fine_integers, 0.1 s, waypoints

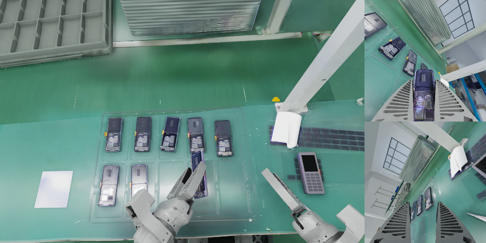R 496 -118 100, 81 51 -28, 3 -52 -85, 68. L 506 92 98, 82 -40 -42, 11 -60 79, 51. Camera 383 89 732, 39 7 -92, 5 -100 -5
49650,-11756,9989,-19149,5334,-10057,6765,50641,9201,9796,20587,6458,10038,5082

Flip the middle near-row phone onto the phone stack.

49450,-7762,10989,-16511,6717,-8673,6936,51740,7253,10796,17532,6943,8514,4107
